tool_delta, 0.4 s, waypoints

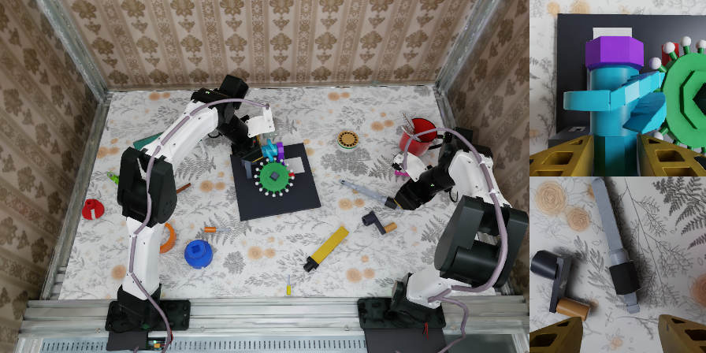R 347 870 443, -28 95 17, 71 8 70, 48. L -38 840 566, 49 87 4, 18 -5 -98, 26. Camera 965, -2 87 50, 100 2 0

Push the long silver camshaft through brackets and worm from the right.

R478511530503515469501 L500500500500500500474
